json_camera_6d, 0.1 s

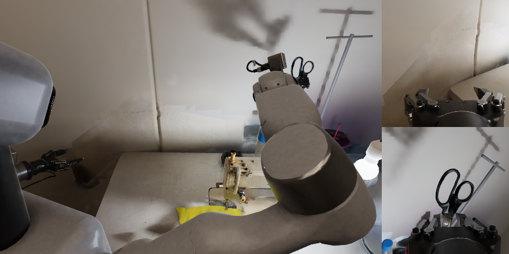R 381 -152 824, 59 -20 78, 77 -16 -62, 29. L -467 112 967, 58 -21 79, 80 32 -50, 88. Camera 779, 0 -82 -57
{"right": {"position": [0.381, -0.152, 0.824], "rotation": [-0.250, -0.967, -0.056, 0.767, -0.162, -0.621], "gripper": 0.029}, "left": {"position": [-0.467, 0.112, 0.967], "rotation": [0.145, -0.924, -0.352, 0.804, 0.318, -0.502], "gripper": 0.088}}

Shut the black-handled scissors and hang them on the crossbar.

{"right": {"position": [0.385, -0.172, 0.849], "rotation": [-0.183, -0.974, -0.136, 0.713, -0.036, -0.701], "gripper": 0.000}, "left": {"position": [-0.467, 0.112, 0.967], "rotation": [0.145, -0.924, -0.352, 0.804, 0.318, -0.502], "gripper": 0.088}}
